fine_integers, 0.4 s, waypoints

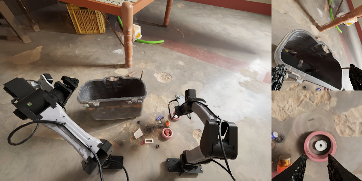R 323 -236 82, 30 10 -95, 27 -96 -2, 34. L 236 361 427, 87 -9 -49, 34 -62 71, 94. Camera -101 56 850, 62 2 -78, 4 -100 1
32257,-23618,8159,-30150,-4056,-4816,3377,23603,36068,42714,21419,9616,11922,9400

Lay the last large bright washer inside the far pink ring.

24365,-20594,15960,-31418,3602,-4437,6488,23592,36042,42731,21410,9596,11928,9400
